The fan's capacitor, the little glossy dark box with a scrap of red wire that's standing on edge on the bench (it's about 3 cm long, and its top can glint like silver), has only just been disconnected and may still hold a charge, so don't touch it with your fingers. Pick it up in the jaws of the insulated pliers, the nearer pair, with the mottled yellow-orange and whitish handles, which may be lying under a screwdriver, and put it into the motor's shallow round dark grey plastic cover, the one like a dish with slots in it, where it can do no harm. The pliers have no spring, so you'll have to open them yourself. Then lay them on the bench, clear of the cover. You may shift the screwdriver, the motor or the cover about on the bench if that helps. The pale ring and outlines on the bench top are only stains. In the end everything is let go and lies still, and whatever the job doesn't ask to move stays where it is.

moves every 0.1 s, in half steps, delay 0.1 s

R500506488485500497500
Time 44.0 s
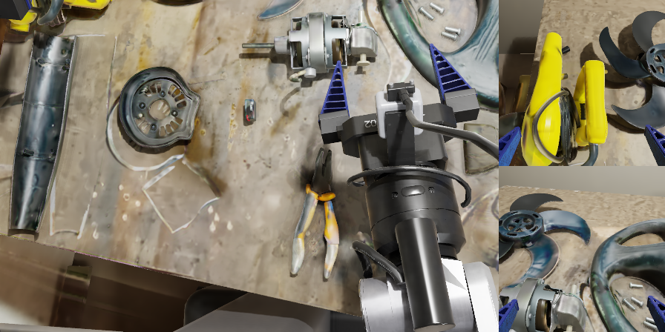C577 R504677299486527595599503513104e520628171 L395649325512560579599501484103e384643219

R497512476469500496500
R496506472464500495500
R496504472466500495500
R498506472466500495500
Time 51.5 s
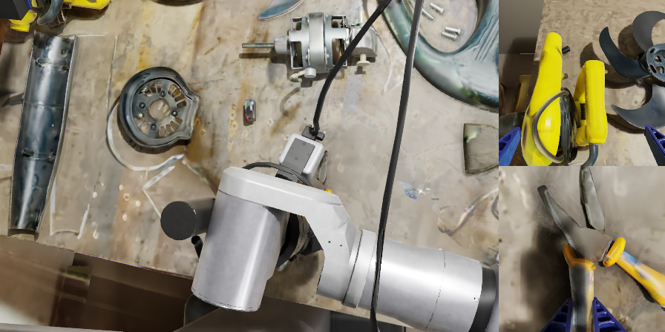C577 R474711253506599514592501460017e531636226 L395649325512560579599501484103e384643219

R500500500500500500483
R491462508502498502490
R482426514
R456442534509492502490
R443478542511486504490e466498552
R451494539511486502490e469494549
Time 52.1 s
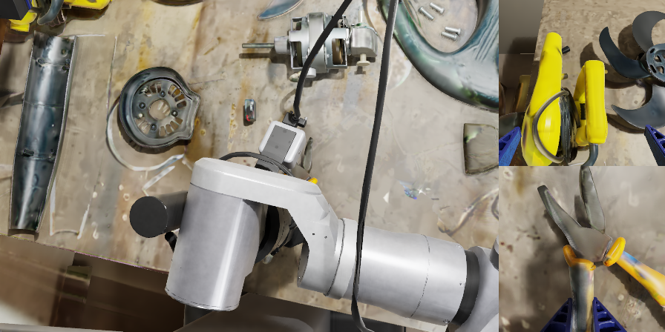C577 R468702257505598518593502464017e528636231 L395649325512560579599501484103e384643219

R475496526506492501490
R475498517504494501490
R475498519506494499490
R471496520506492501490
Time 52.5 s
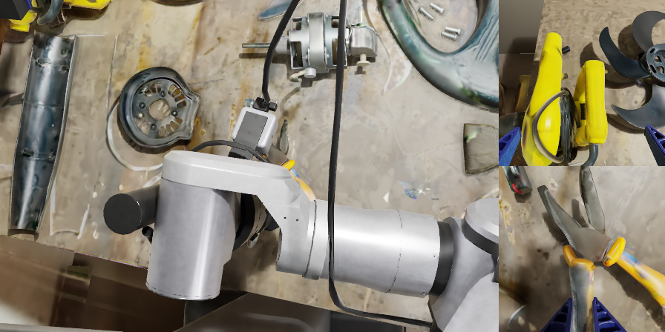C577 R462701262503597522595504470017e524635237 L395649325512560579599501484103e384643219

R479498517504494501490e488490531
R482500514e492488532
R487500515504496499490
R488498511
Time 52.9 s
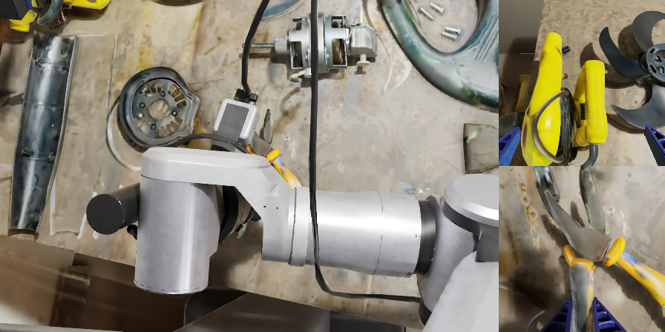C577 R458701265502597525596505473017e521634241 L395649325512560579599501484103e384643219

R484498510502496502490
R486498511502496502490
R488498509e495488524
R493498504e498488521
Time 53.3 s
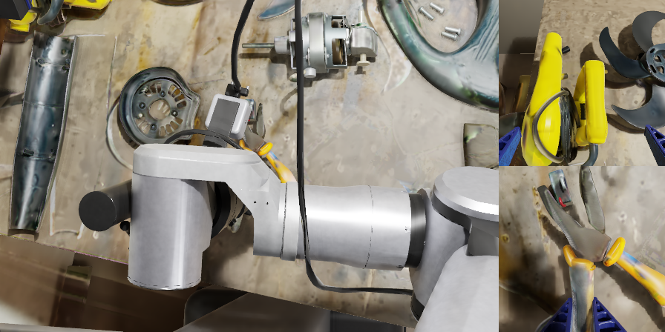C577 R456701267501596526597505475017e519633243 L395649325512560579599501484103e384643219

R499498504
hold
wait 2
R499518494492500500490
R497538486483502497490
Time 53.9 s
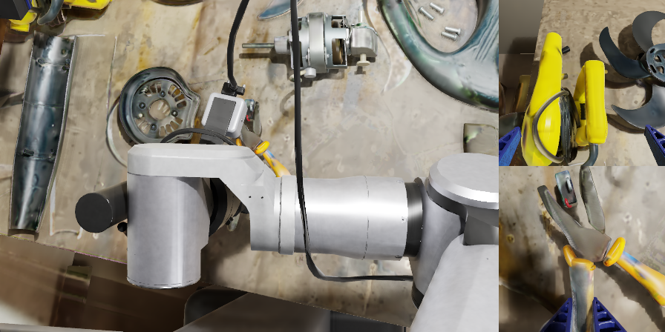C577 R455702267501597525597505476017e519632245 L395649325512560579599501484103e384643219

R496540491483504497490
R493536495487504499490
R495526507494504499490
R495516515e494488520
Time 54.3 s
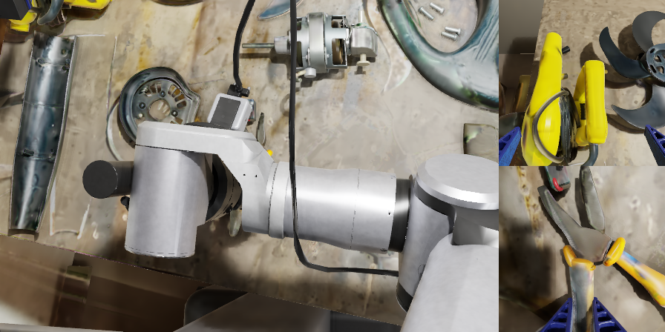C577 R455709265503599516596501473017e516633246 L395649325512560579599501484103e384643219

R499506513500500500517e498488521
R502500508502498500517
R502500500500500500514
hold
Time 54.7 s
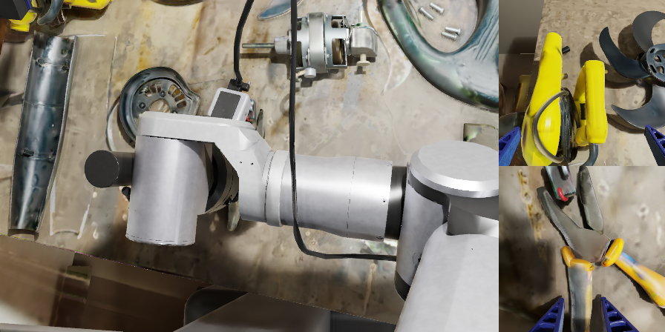C577 R454711267503599515596501473031e515631248 L395649325512560579599501484103e384643219

hold
hold
hold
R504476499500494500514
R508452500502488500514
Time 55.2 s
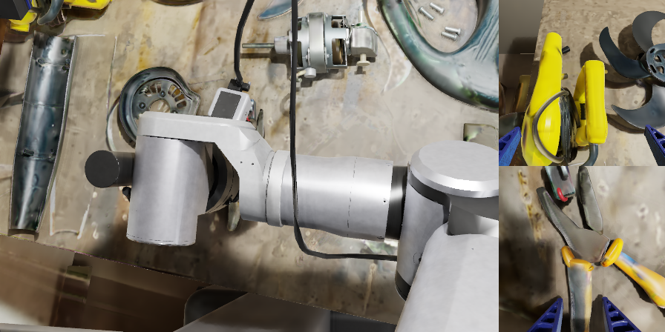C577 R455710267503599515596501474036e516631248 L395649325512560579599501484103e384643219

R509462506506478501527
R511484504506470501520
R515496501506472499529
R513498503506474501520
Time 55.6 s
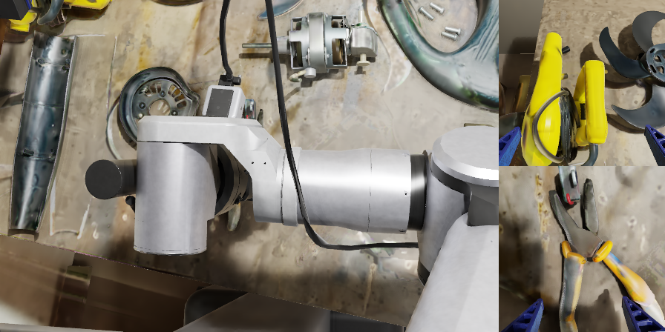C577 R457704267500598518599502490069e520628251 L395649325512560579599501484103e384643219

R511498504504480501511e520482516
R511498502504480499521e520480516
R511498502506476499519
R513498501506480501510
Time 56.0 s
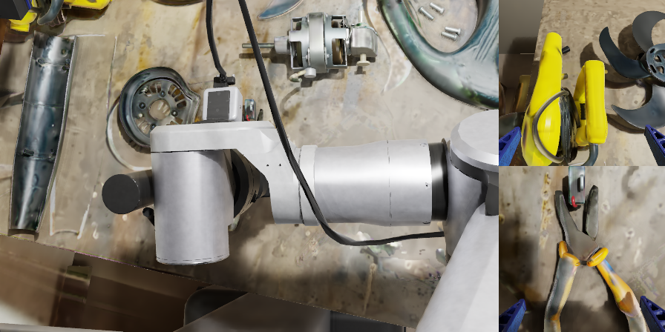C577 R459704268497598522600502506097e524625253 L395649325512560579599501484103e384643219

R507498503502490502500
hold
hold
hold
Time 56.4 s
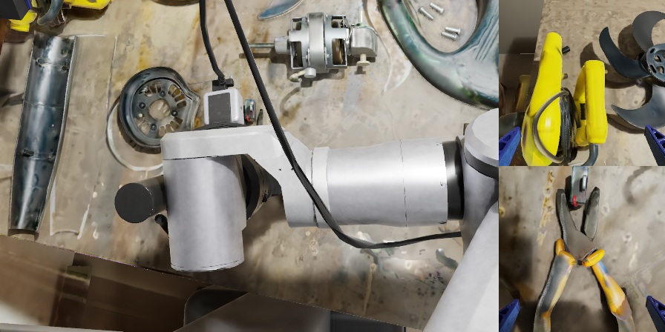C577 R461703268495597523599502513102e527624253 L395649325512560579599501484103e384643219

hold
R500508498487498497500
R498518492474498495500
R496518499473500495500
R499520496471502496500
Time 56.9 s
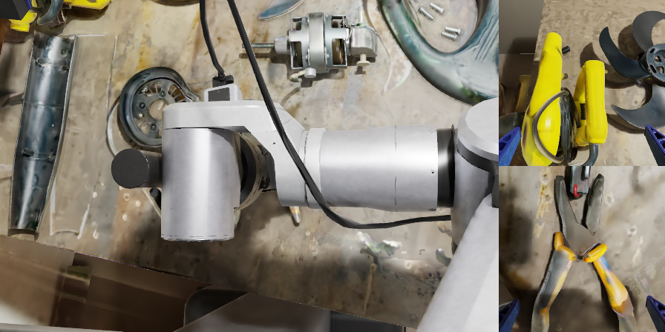C577 R461706266497599510599501514102e525623255 L395649325512560579599501484103e384643219

R498524498483502497500
R500530500494502499500
R499520494498500500460
R501508494498500498460
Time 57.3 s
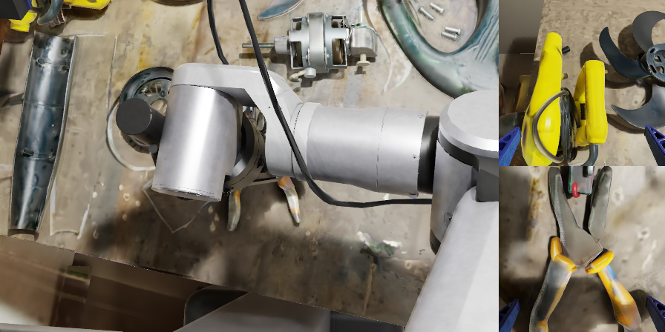C577 R460710266498600500599502513095e521623256 L395649325512560579599501484103e384643219

R497502496500500500460
R500500498500500500460
R500500498500500500460
R500500498500500500460
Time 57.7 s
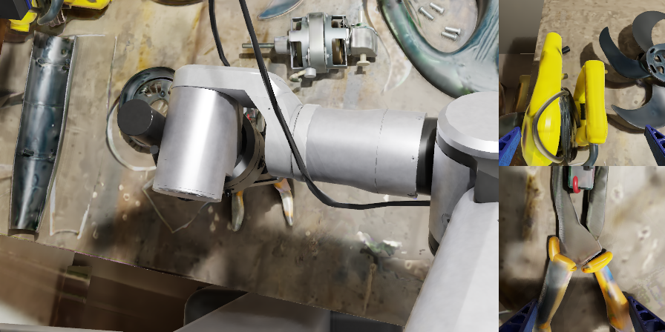C577 R460711266499600499599501513072e521624256 L395649325512560579599501484103e384643219

R500466498
R500430498
R495448505
R495482505
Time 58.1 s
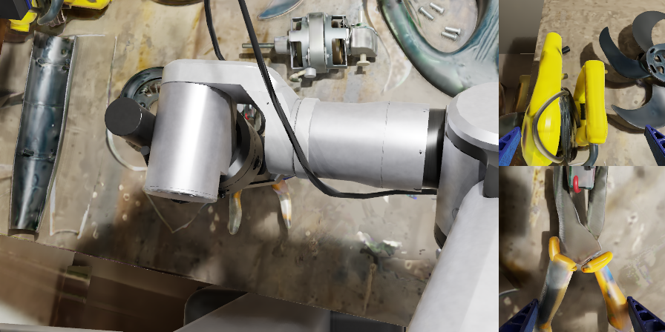C577 R461703265499600499599501513072e523622258 L395649325512560579599501484103e384643219

hold
hold
R493498506502484502490
R484496511507468503490
R478496513509464502490
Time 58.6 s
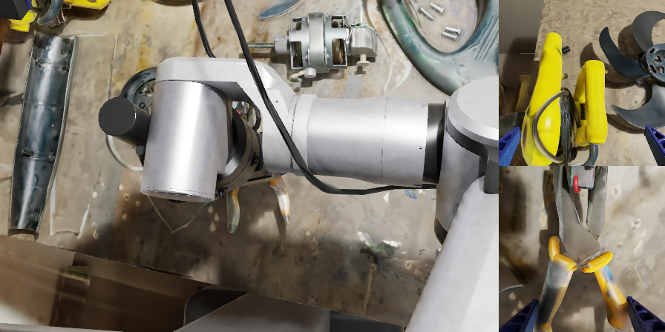C577 R460702266498600500598502518071e523621258 L395649325512560579599501484103e384643219

R476496513509464502490
R478496513509464502490
R479496515511464502490
R478494513509464504490
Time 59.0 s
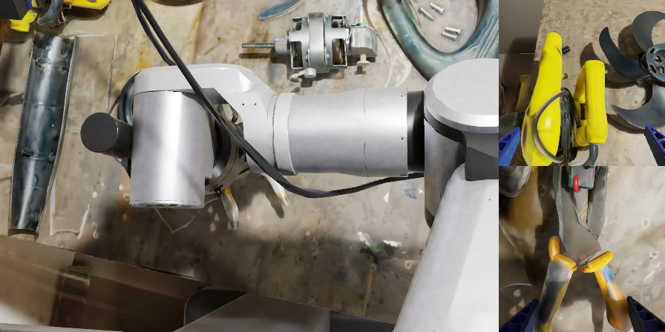C577 R456702268496600505590502543071e520619261 L395649325512560579599501484103e384643219

R476494511509464504490
R480496512509466502490
R482496510507472503490
R484496510507478503490
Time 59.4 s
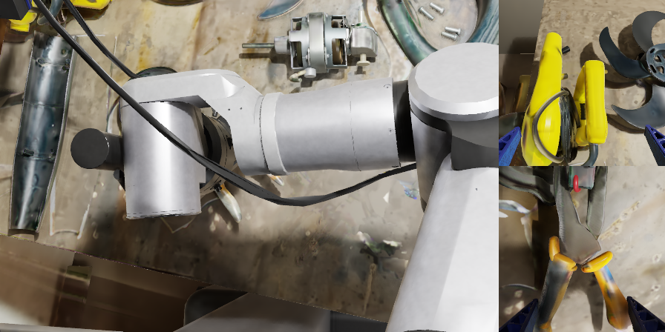C577 R451701270491599510574500567071e517617264 L395649325512560579599501484103e384643219

R486496509506478501490
R485496507506476501490
R484496510507476503490e496500501
R489498506504484501490e500502498
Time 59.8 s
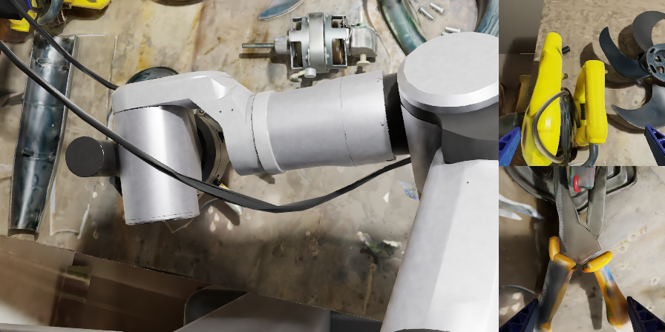C577 R449700272489599513562497578071e516615265 L395649325512560579599501484103e384643219

R492498500
R496498501
hold
hold
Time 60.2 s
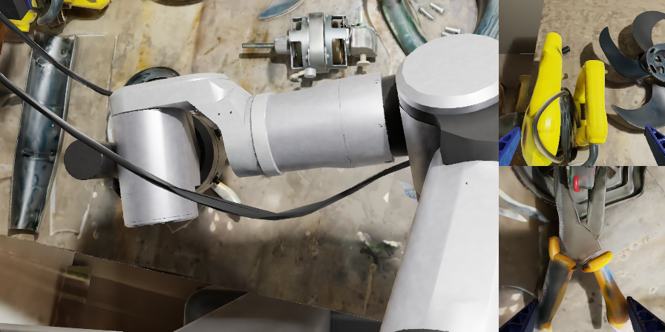C577 R448700272488598513558496581071e516616265 L395649325512560579599501484103e384643219

R498524502
R496548503
R501548496
R502532498
R500516498500500502514
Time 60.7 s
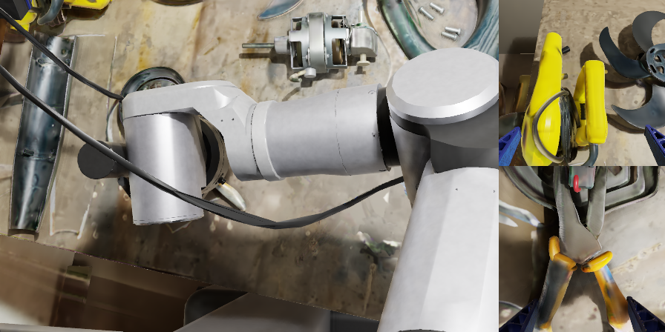C577 R448708273488598513558496581071e515618263 L395649325512560579599501484103e384643219

R500506498500500502513
R504504497500500500511
R504502499
R504502499
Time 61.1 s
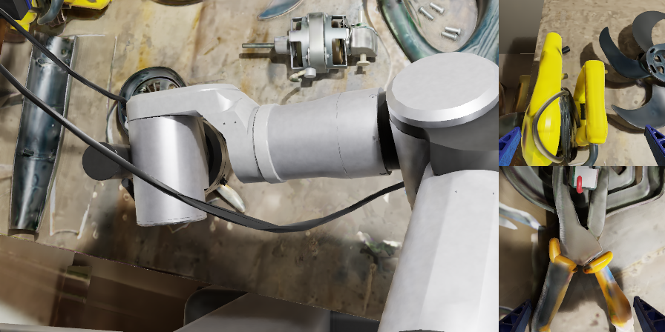C577 R447709273487598514558497581082e515619263 L395649325512560579599501484103e384643219

R504502499
hold
R495474497501506504495
R491448494502512508495
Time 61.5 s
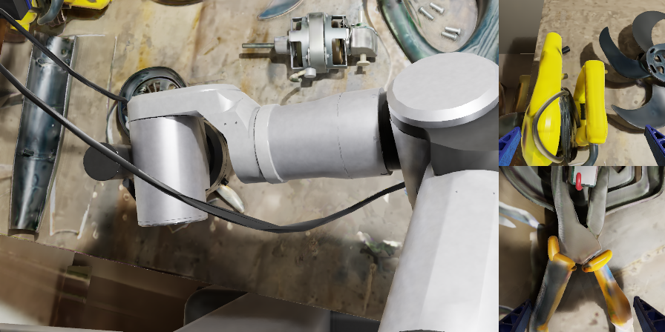C577 R448708273487598514559497581082e516619262 L395649325512560579599501484103e384643219

R485458495503520516484
R483482495504526520486
R487496488504526518479
R485496489504524518485e521528465
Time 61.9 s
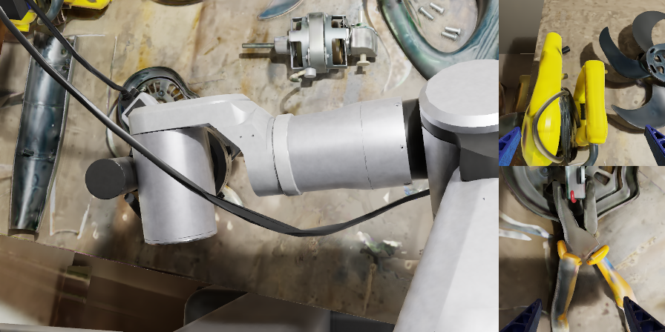C577 R446702272480596518570501572066e520619261 L395649325512560579599501484103e384643219

R488498490501518514492e518524468
R488498490501518514485
R486498493503520516486
R490500490503518514493
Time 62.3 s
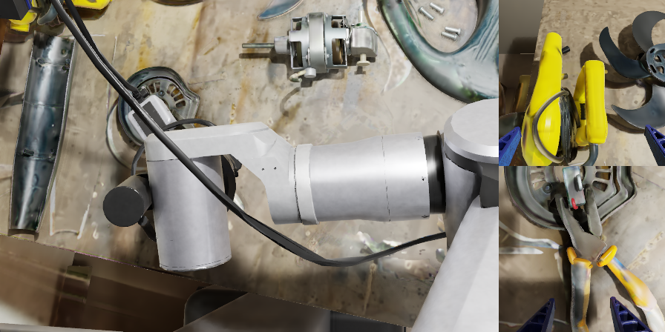C577 R442701270472593525581509558042e524624254 L395649325512560579599501484103e384643219

R495500495501510506500
hold
hold
hold
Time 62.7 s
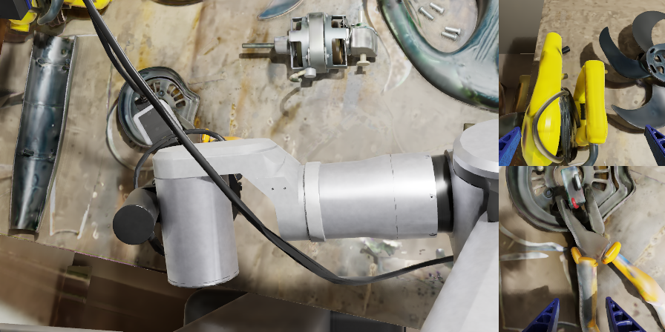C577 R442701269470591528584511553039e525626251 L395649325512560579599501484103e384643219

R498514498500498502500
R498530498500496502500
R504534497
R504528499
R500514498500500500461
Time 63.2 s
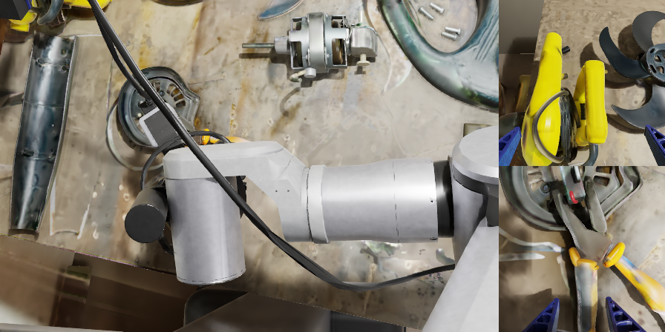C577 R441706269468591528583512555039e525627250 L395649325512560579599501484103e384643219

R500504498498500500461
R498500498498498500476
R498500500500498500484
R500500502500500500483
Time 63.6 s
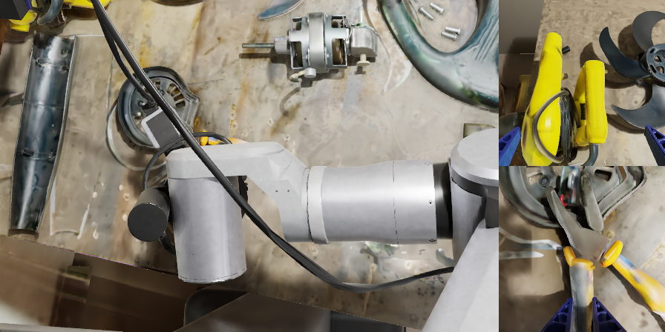C577 R441707269468591527583513555017e525627250 L395649325512560579599501484103e384643219

R500500502500500500483
R496500501500508500490
R494500499498516500490
R509484486498510500490
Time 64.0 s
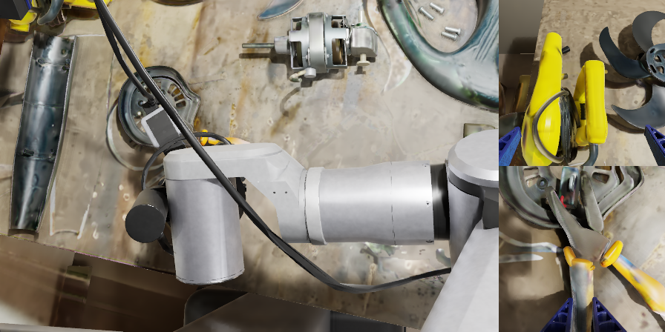C577 R441707269469591528584512553017e525628249 L395649325512560579599501484103e384643219

R528468476
R519476484
R501490494
hold
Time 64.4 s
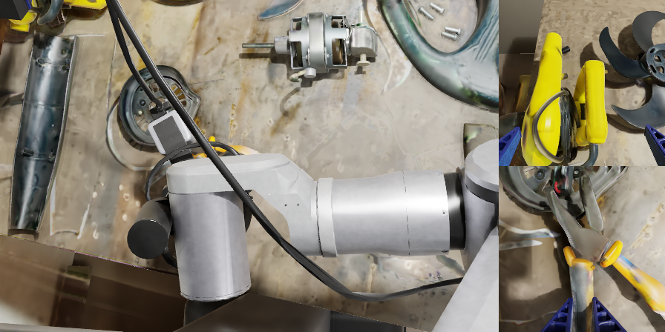C577 R444703266470591528586513549017e527628248 L395649325512560579599501484103e384643219

hold
R519494484
R538490468
R557498468496494493490
R559502480495490487490
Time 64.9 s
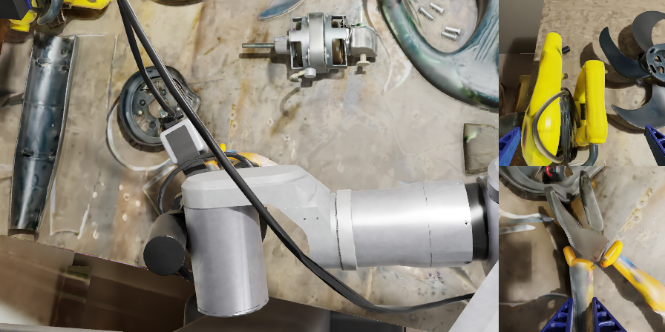C577 R450703262471592528586512550017e532626246 L395649325512560579599501484103e384643219

R567508496494486479490
R568512502493482475490
R557516511496484480490
R546522507497488484490e507494503
